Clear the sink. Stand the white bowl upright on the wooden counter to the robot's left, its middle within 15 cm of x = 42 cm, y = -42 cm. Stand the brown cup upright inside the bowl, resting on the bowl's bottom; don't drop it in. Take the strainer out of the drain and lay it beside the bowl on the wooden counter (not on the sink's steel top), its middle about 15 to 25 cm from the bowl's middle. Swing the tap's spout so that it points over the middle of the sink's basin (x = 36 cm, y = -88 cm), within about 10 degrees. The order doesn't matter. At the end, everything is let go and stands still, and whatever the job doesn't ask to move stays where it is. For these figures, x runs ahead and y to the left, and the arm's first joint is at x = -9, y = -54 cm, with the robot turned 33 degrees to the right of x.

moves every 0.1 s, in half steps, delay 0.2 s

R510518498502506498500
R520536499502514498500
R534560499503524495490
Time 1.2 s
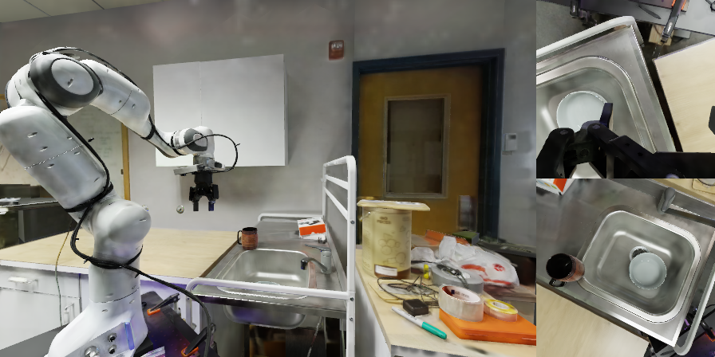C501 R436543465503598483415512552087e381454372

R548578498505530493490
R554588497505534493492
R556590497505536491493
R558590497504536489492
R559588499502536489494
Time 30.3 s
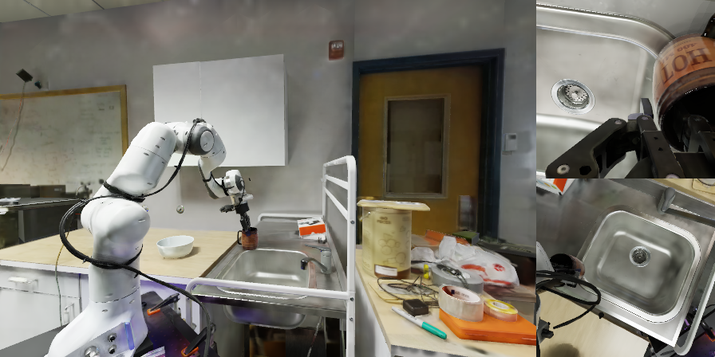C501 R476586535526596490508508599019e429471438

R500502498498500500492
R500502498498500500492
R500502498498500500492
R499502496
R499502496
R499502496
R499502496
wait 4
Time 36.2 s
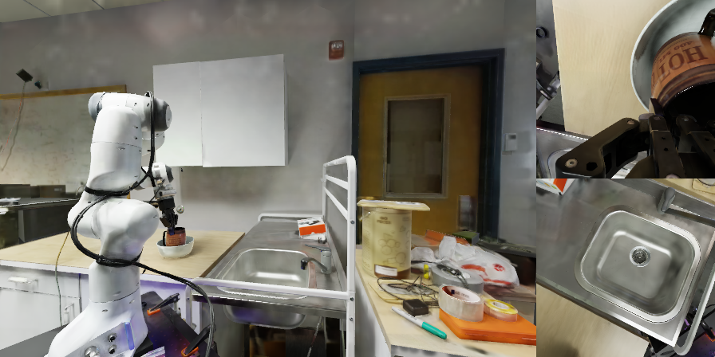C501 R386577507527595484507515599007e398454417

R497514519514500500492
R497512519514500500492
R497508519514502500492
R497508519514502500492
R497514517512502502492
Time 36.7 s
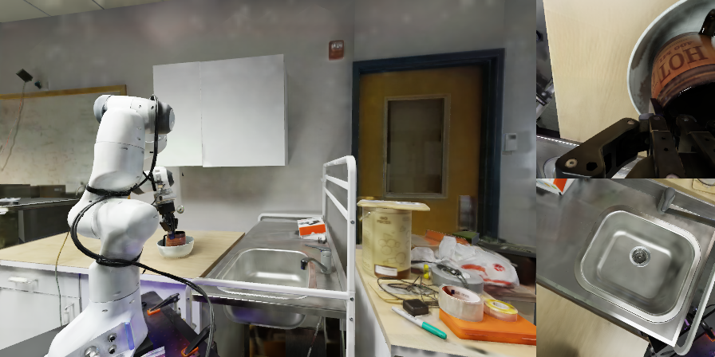C501 R386582507527595484507515599007e399455420

R497516517512500502492
R497516517512500502492
R497516517512500502492
R496516515512502502492
R496516515511502502492
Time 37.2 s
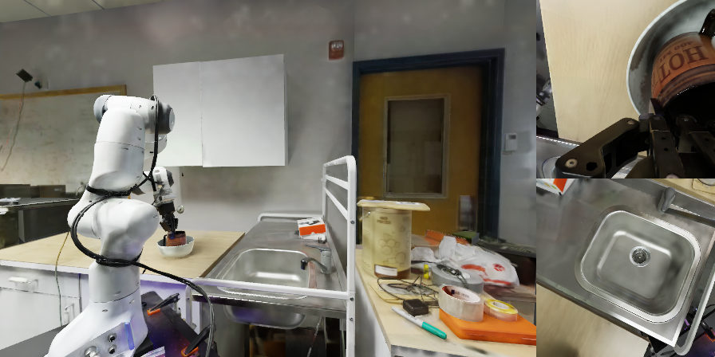C501 R386582508528595485507514599007e399455420

R496516513511502502492
R496516513511502502492
R496514513511502502492
R496514513511500502492
R496514513511500502492
R495502519511500502492
R496490523509500505492
R495492521507500503492
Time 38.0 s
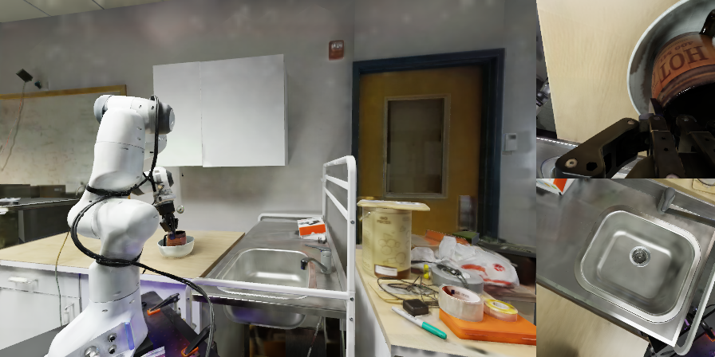C501 R386582508528595486507512599007e399455421

R495498519507500503492
R495502519507500503492
R495504519507500503492
R495506519507500503492
R495506517507500503492
R494506515505500503492
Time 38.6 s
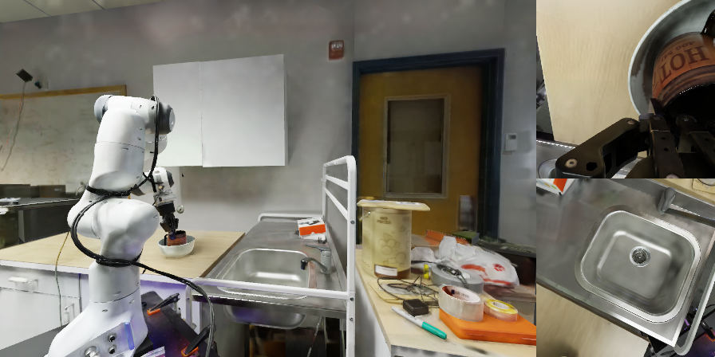C501 R386582509528595487508511599007e399455421

R494506515505500503492
R494504515
R494504515
R494504515505500503492
R494504515
R494504515
R494504515505500503527
R494504515505500503527
R494504515505500503526
R496500511504500501517
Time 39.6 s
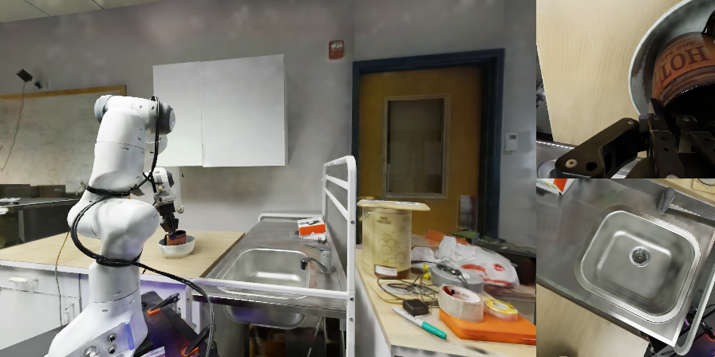C501 R386583509528595488508511599012e399455421

R497492509504500501508
R499488504
R500488502
R502488500
R502490498
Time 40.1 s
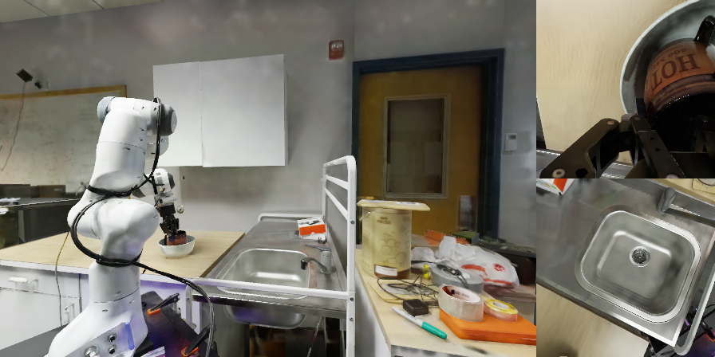C501 R385585511526596489507509599034e399456422

R501490496
R501494496
R501496494
R501480492
R501460492
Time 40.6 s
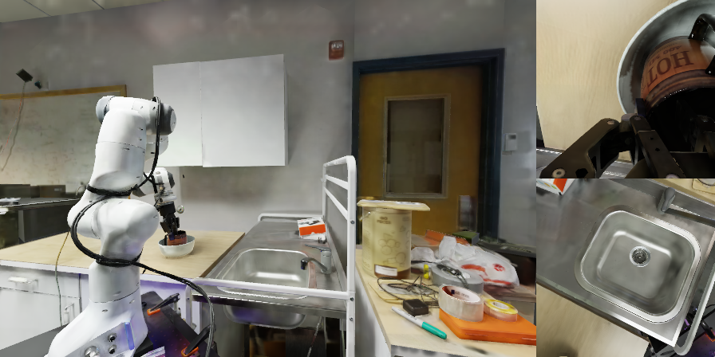C501 R385583512526596491507508599034e399455421

R506424487
R514392484496498501500
R539416476496492501500
R562452468496486503500
R580494457494482503500
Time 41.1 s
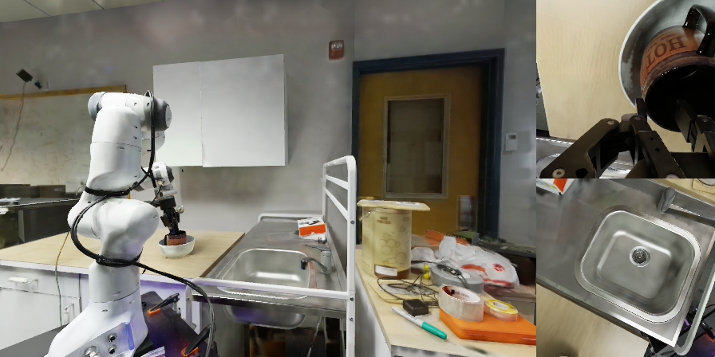C501 R386574512527596492508506600034e397453416

R566514459495486505500
R567526463497486507500
R568530467499484508500
R575532466501482508500
R558526470501486506500
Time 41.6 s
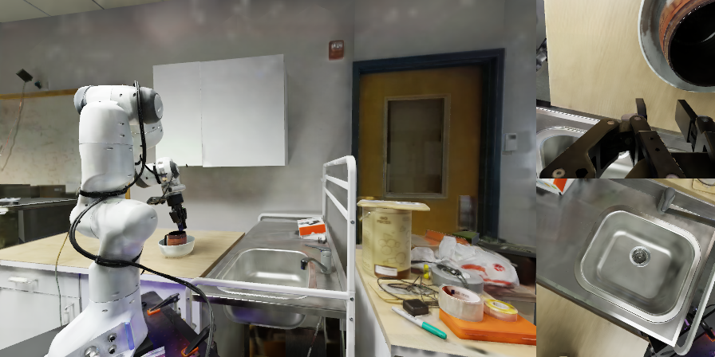C501 R399571507528596492500508600034e396451407

R562526468501486506500
R564526467503484506500
R575528466503482506500
R560522472503486506500
R564522471501484504500
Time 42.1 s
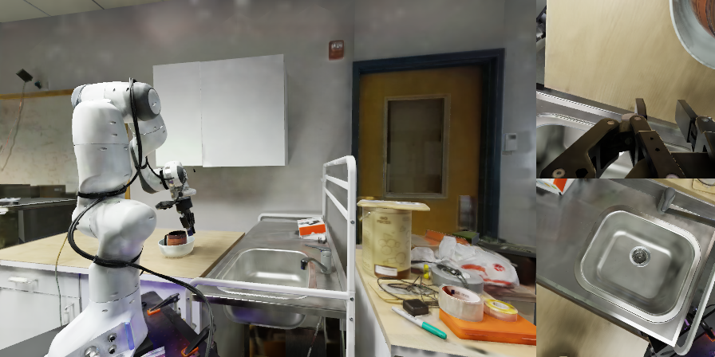C501 R412576502526596495492508599034e396450404

R568524471503482504500
R578528469503480504500
R565524473502484502500
R569524473500484502500
R573526474500480502500
